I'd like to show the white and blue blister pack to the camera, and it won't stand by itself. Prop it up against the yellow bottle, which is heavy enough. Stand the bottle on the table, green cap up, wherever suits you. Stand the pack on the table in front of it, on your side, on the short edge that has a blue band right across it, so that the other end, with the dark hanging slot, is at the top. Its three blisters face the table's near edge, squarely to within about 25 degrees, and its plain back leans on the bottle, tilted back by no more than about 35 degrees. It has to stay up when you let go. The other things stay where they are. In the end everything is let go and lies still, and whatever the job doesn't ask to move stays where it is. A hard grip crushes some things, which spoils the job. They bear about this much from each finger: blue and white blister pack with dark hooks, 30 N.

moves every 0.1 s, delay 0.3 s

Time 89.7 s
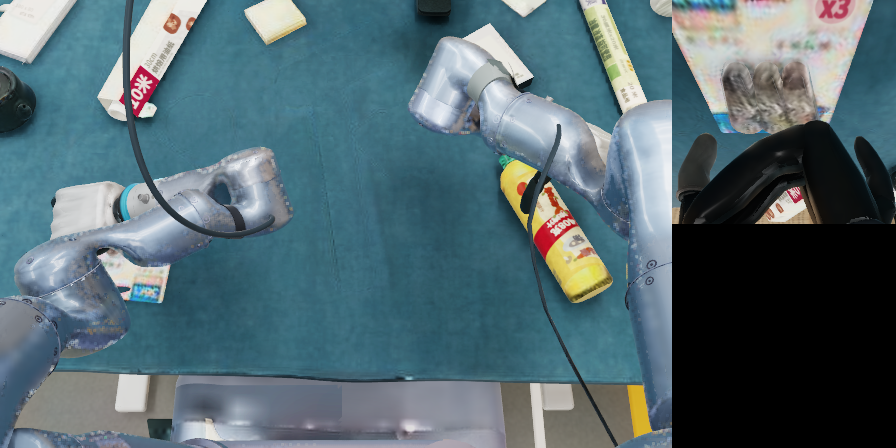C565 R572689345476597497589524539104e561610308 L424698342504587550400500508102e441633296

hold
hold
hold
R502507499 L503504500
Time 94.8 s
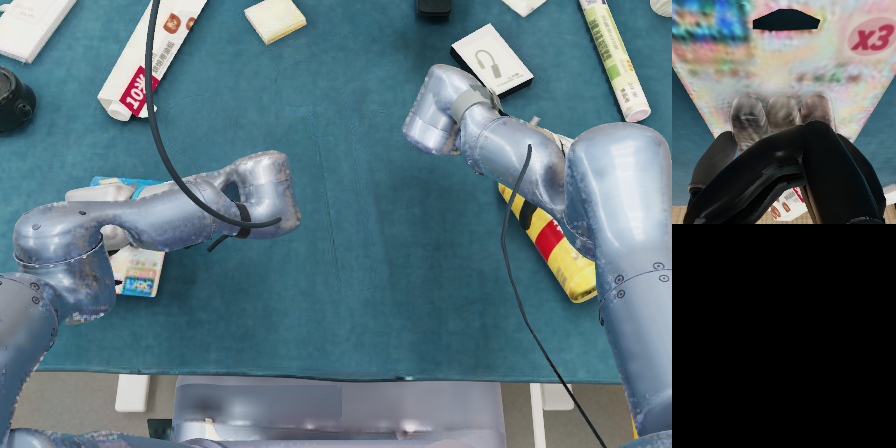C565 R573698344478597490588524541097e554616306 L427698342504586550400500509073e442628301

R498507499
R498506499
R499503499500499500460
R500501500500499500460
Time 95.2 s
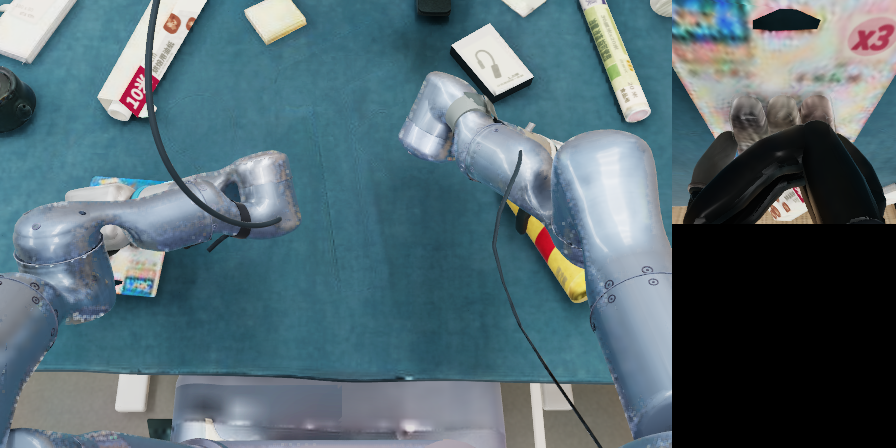C565 R572701344478597490588524541097e552617305 L427698342504586550400500509073e442628301

R500500500500500500460
R500500500500500499473
R501499500500500499480
R500499499500500500480
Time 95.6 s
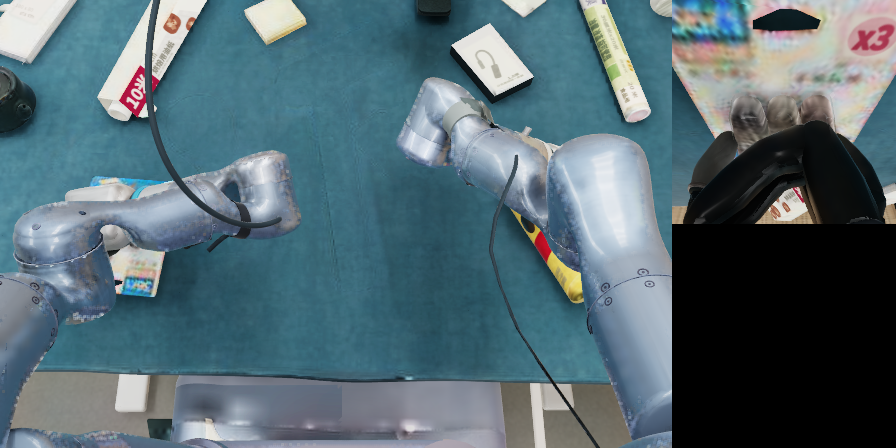C565 R572702343478597490587524542057e552618305 L427698342504586550400500509073e442628301

R501500500500500500480
R501500500
hold
hold
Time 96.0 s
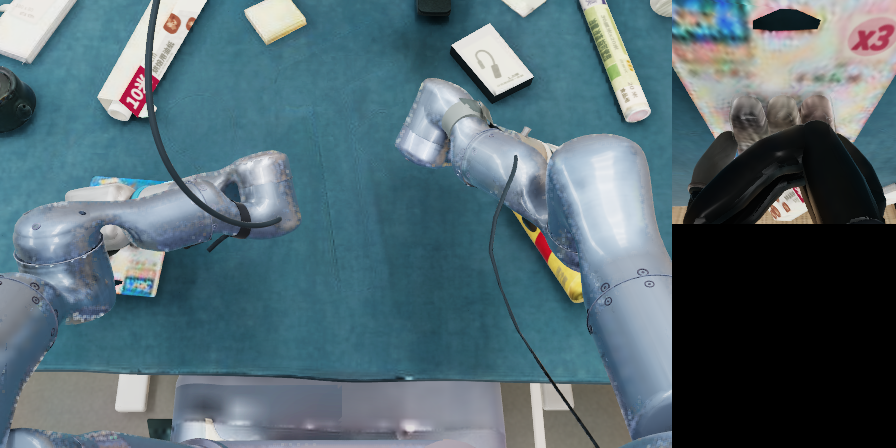C565 R572702343478597490587524542054e552618305 L427698342504586550400500509073e442628301

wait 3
R500497500
R500494500
R502488501
R502485501
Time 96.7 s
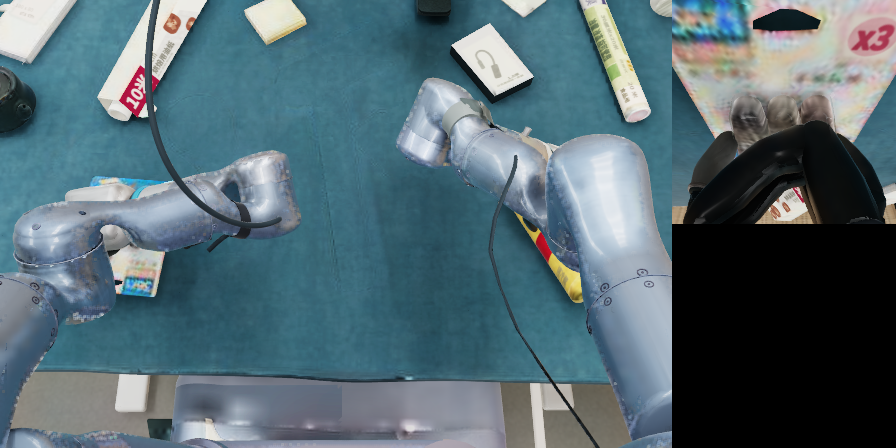C565 R572702343478597490587524542054e552618305 L427698342504586550400500509073e442628301

R502482501
R502480500
R502487500
R501495500
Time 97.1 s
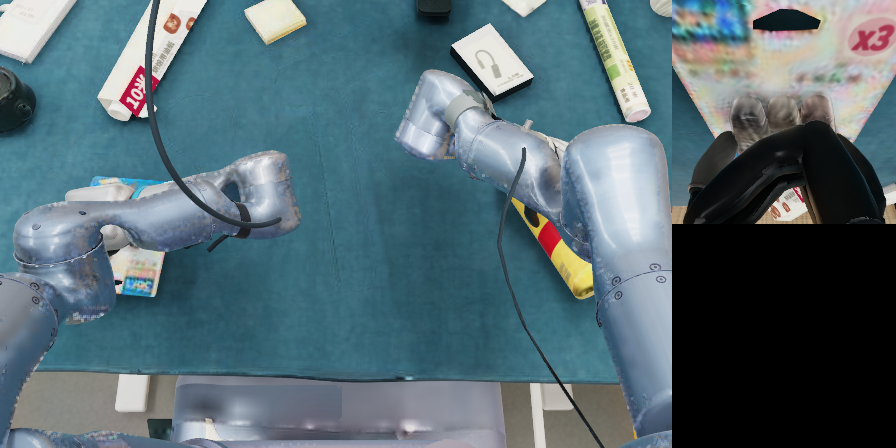C565 R571698343479597490587524543054e554616306 L427698342504586550400500509073e442628301

hold
hold
hold
hold
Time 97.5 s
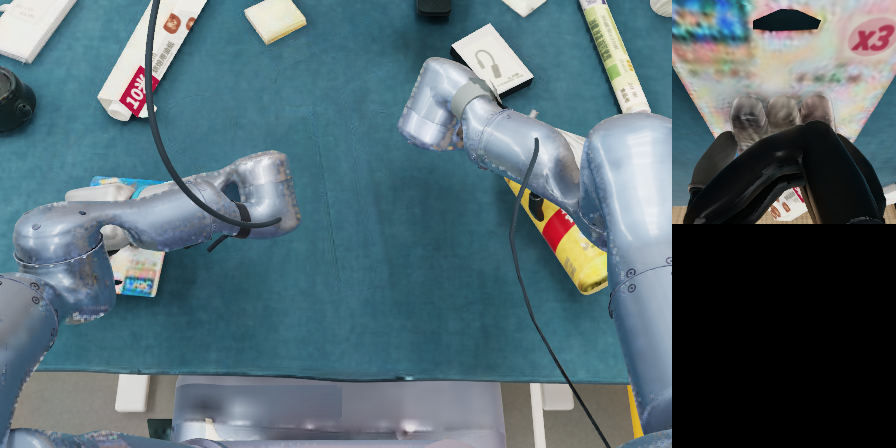C565 R572694343479597490587524543054e558613307 L427698342504586550400500509073e441628301

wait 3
R489495502505498505490 L500496500497507501490
R478490504511495511490 L501493501494515501490
R475488505513493513490 L499491501494518502490
R477487505513493513490 L498491501494518502490
R475488505513493513490 L499492501493518503490e483484509
R475488505513494512490 L500493501494517503490e486481511
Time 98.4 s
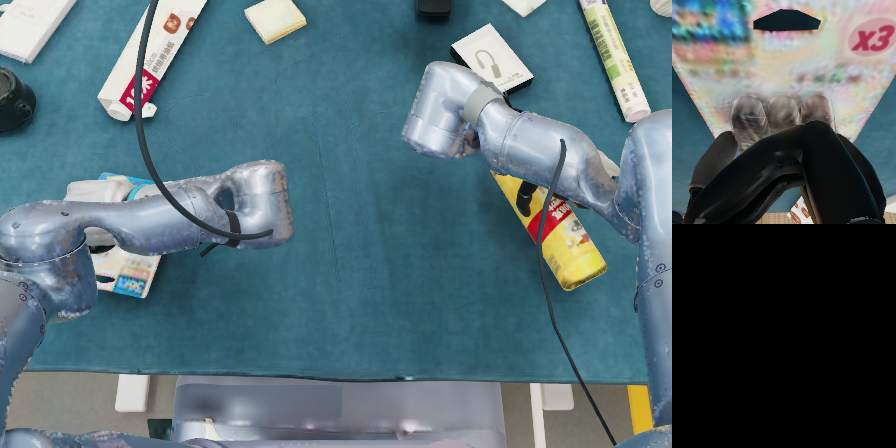C565 R565691345469595499583528549054e565611306 L428696342511589544403500523073e437627302

R474488505513494513490 L502494501494518503490
R473488506514493513490 L502494501494519504490
R473488506514493513490 L501494502494518504490
R472488505514493513490 L501494502495518504490
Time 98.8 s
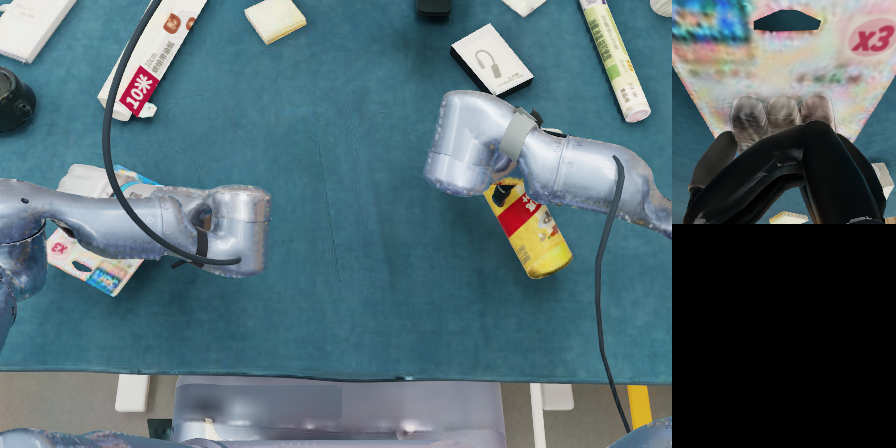C565 R555686346451586514573531561054e576611303 L428693342517593532412500548073e430621304

R473488505514493513490 L502494502495518504490
R472488505513493513490 L502495502495518505490e495482508
R471490505513493513490 L503496503496518505490e498482509
R469492505514493513490 L503496502496519506490
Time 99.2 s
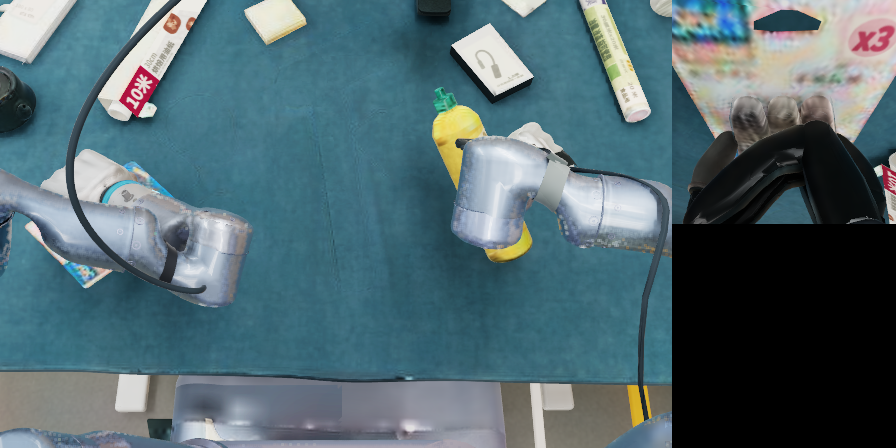C565 R544681349434571526561530573054e583613299 L428690343517597518428500570073e425617306

R466497504514492514490 L503496502496519506490
R465500505514492514490 L504496502497519506490
R464501504514492513490 L504497502497519506490
R463502504514492513490 L504497502497519506490
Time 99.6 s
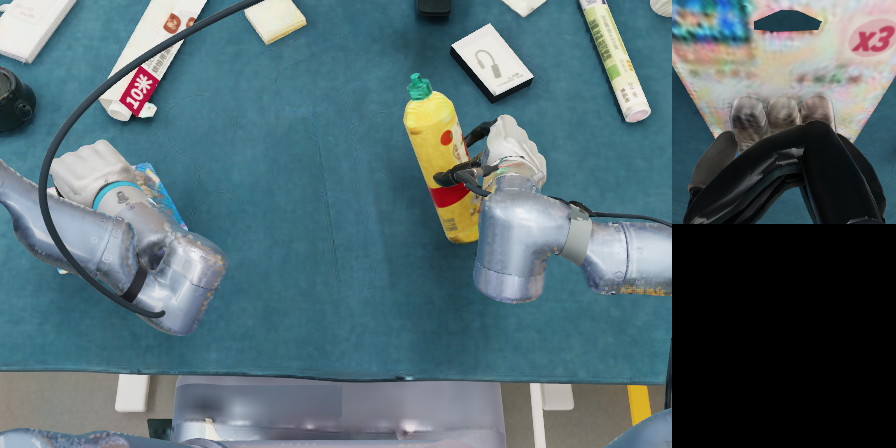C565 R533677351421552532549524583054e588617293 L429688343513599508450499586073e423610309

R462502504513492513490 L504497503498519506490
R464503504513493513490 L504498503499518507490
R476501501508495508490 L503499502499511504490
R479502499507495505490 L504499501499510503490
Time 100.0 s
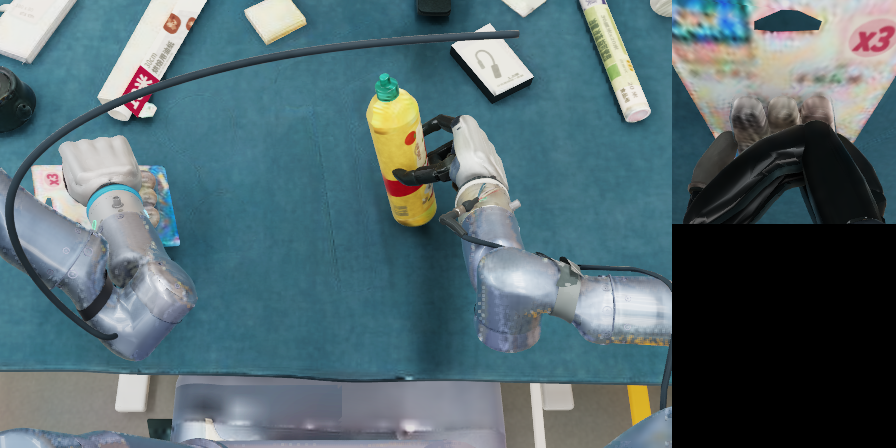C565 R520678354410529532538515592054e588625286 L430687344504600501475500597073e422606310

R478500503508496508490 L503499501500512504490
R476502501507495507490 L504500501500512504490
R485501499505496504490 L503500501500506503490
R488503499504497503490 L503500501500508503490
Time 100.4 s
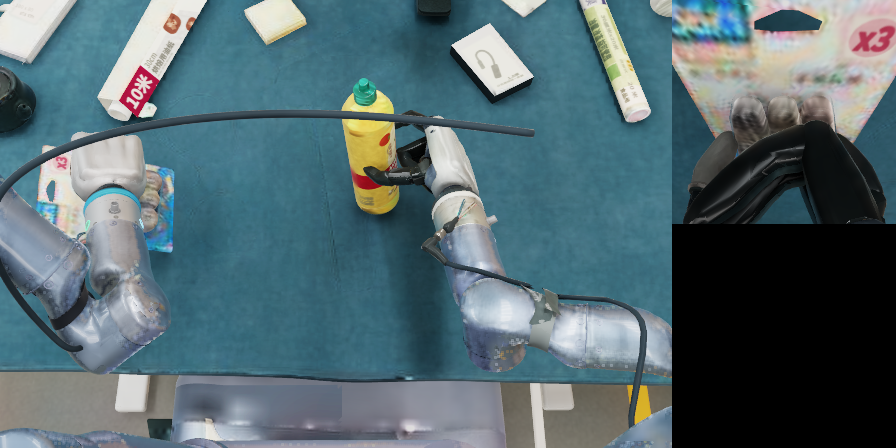C565 R511679356406513530531506595054e585632282 L431686344498600500493499600073e422603311

R489504500503498503490e491502505 L503500501500511504490
R487504499503497503490e490501506 L503500501500510504490
R490502500503498502490 L503500501500507502490
R493504499 L503500501500508502490
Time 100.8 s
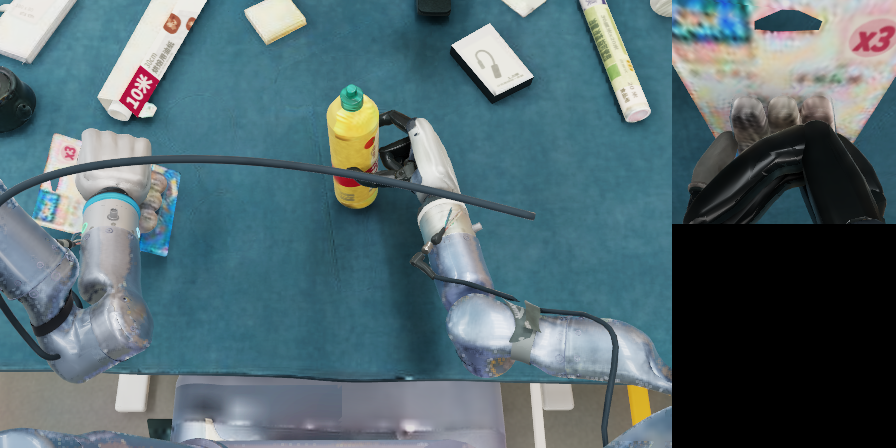C565 R506680357404505527528502596054e582635280 L432686345492600501507499600073e422602311

R494505498 L503500501500509503490
R495506498 L503500501500509503490
R495506498e495499506 L503500501500510504490
R495503498e496498506 L502500500500506502490
